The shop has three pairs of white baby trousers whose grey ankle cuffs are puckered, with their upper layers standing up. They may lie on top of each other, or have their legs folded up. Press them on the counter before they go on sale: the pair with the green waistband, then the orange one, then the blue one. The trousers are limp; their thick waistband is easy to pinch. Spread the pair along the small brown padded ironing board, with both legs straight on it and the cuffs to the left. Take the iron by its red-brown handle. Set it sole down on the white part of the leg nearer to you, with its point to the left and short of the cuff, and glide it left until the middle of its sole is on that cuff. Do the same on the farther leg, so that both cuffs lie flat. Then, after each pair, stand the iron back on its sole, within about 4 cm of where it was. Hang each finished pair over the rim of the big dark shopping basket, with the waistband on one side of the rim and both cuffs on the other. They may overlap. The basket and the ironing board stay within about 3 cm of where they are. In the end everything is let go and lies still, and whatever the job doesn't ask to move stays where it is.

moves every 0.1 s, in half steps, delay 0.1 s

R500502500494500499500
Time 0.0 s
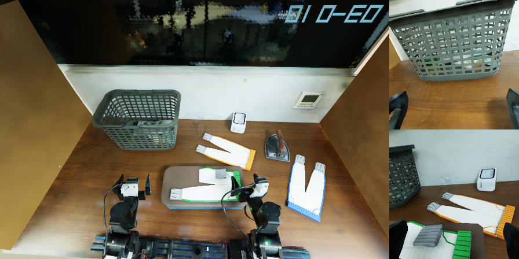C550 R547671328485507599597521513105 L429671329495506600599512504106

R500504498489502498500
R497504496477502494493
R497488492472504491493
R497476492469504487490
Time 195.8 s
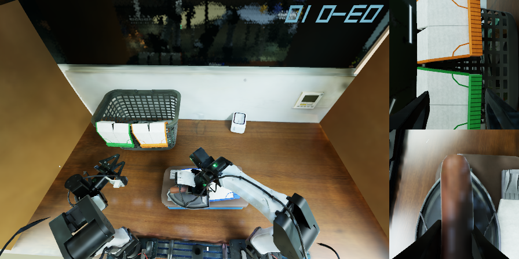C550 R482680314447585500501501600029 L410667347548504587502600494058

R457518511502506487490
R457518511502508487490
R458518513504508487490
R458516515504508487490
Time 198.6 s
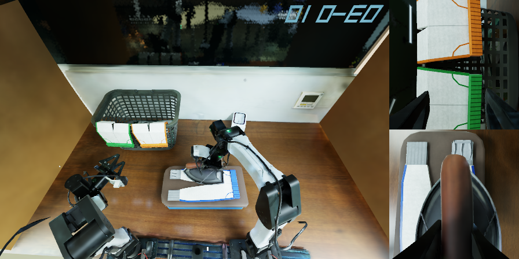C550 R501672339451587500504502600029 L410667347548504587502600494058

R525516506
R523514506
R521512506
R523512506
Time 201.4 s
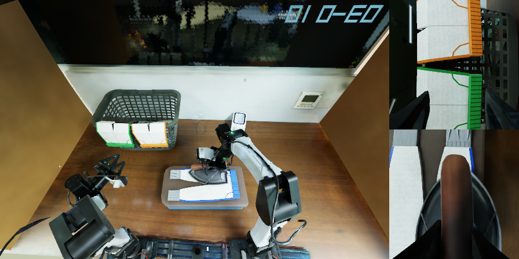C550 R506680341450587501503501600029 L410667347548504587502600494058

R489534494497504496490
R483532493495504495490
R475530494497500492490
R464530494497498492490
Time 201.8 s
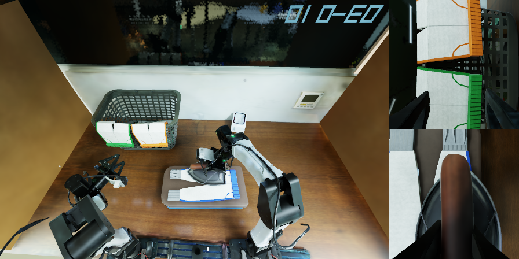C550 R505680341448585504506500600029 L410667347548504587502600494058

R461530495496498490490
R461530495494500491490
R459528497494500491490
R462528501494500491490
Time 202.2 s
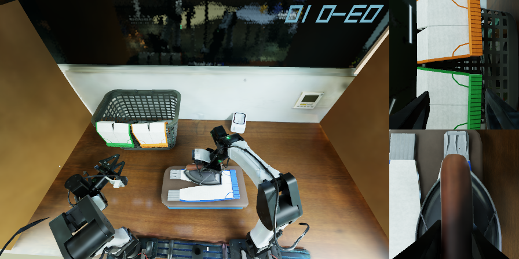C550 R500680340448585504505499600029 L410667347548504587502600494058

R464528504495500493490
R465526510497500492490
R464526512499500492490
R462524515499500492490
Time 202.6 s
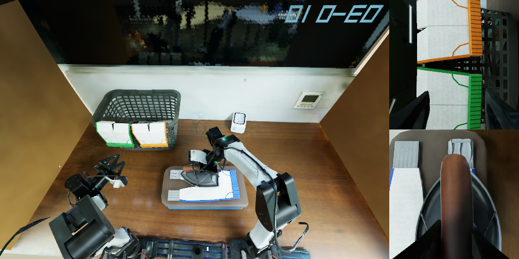C550 R496680338448585503505500600029 L410667347548504587502600494058

R460524517499500492490
R454524518499500492490
R447522519499500492490
R440522518501500492490
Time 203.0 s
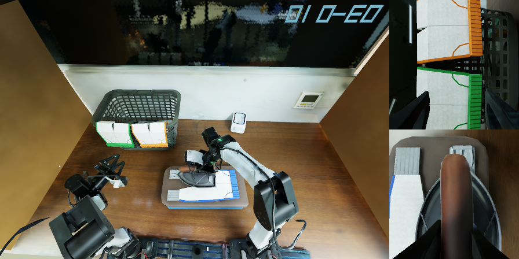C550 R492680338448585502505501600029 L410667347548504587502600494058

R436522519501502492490
R434520518499502492490
R434520518499502492490
R434518519501502494490
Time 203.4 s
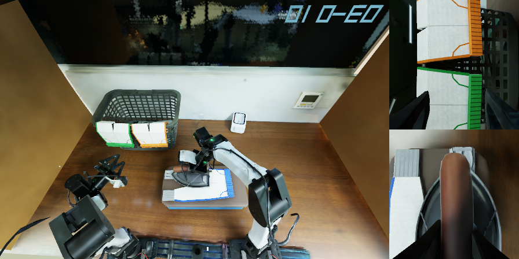C550 R484681338449586501504501600029 L410667347548504587502600494058

R434518518501502494490
R432516518503504493490
R430516520503504493490
R432516518503504493490
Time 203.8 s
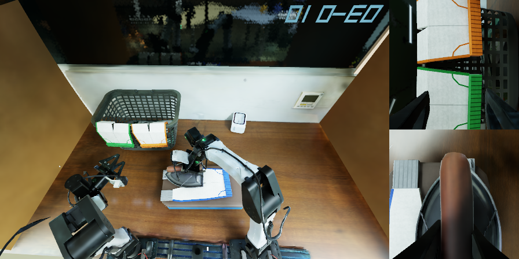C550 R476681339449586501504502600029 L410667347548504587502600494058

R432516520503504495490
R434514518503504495490
R434514518503504495490
R440510518503504495490
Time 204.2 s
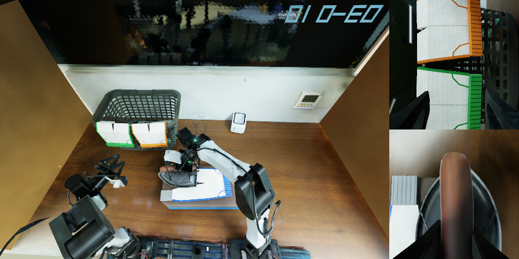C550 R469681339450586500504502600029 L410667347548504587502600494058

R448508517503502495490
R469478518503502495490
R485450519505504495490
R502428524508504499490
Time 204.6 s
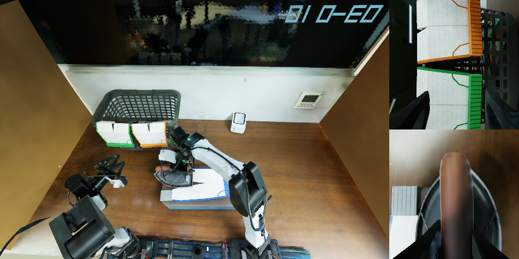C550 R465680339452588498504505600029 L410667347548504587502600494058

R510410535513502504490
R511406541516500507490
R529410548516502509490 L504500499498498498500
R541420550516502507490 L508498499498496498500
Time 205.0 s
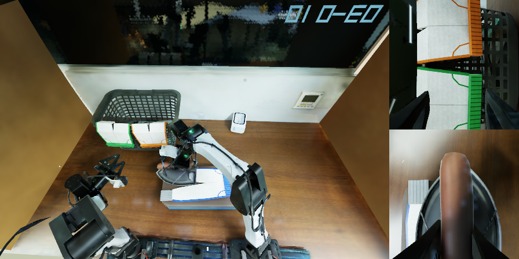C550 R469670339454589496505507600029 L410667347548504587502600494058

R546428545513500506490 L512496498495496497500
R554442543515508505490 L528496495490490492500
R555458547516516507490 L544496494485488486500
R565466546516522507490 L552492493485484484500
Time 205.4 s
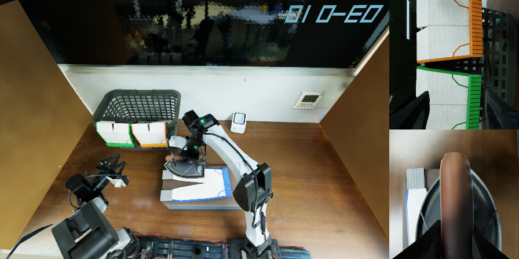C550 R480663346454589500511506599028 L414666346545507589505599490058

R557468527511520506490 L534496498487484486500
R564470519511522504490 L532498498485480484500
R564472519511526504490 L536502498480478481500
R571474524511530504490 L544496494480476481500
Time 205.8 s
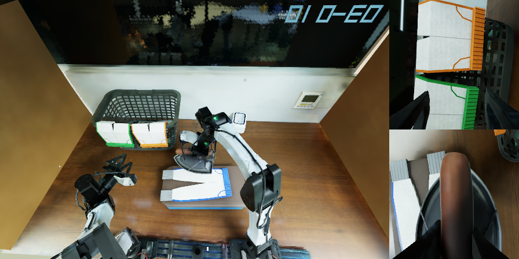C550 R491663350454589506521504598028 L421664345540510591512598484058

R554476519509524503490 L522496500487480486500
R557478525509526503490 L520498501485478484500
R562480528511528502490 L528506499480476479500
R572482530509534503490 L540492495482474481500
